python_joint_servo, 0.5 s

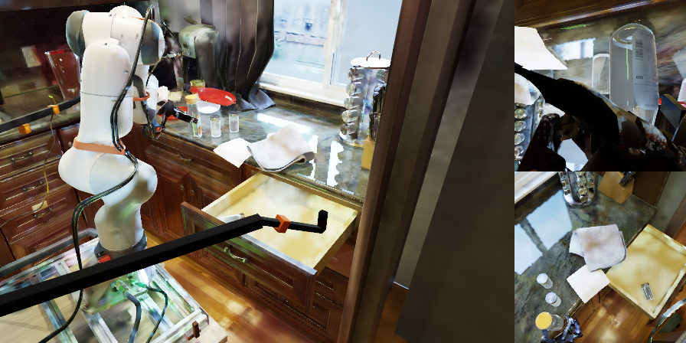R joints 24 15 29 -122 -91 125 124, 515 415 96, 84 -13 -52, 14 99 -1, 88. Camera -223 -762 639, 59 62 -51, 73 -69 0
arm.servo_j([0.417, 0.257, 0.512, -2.129, -1.584, 2.185, 2.170])
arm.gripper.move(0.088)

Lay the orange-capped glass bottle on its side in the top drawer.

arm.servo_j([0.414, 0.312, 0.503, -2.080, -1.605, 2.202, 2.170])
arm.gripper.move(0.048)
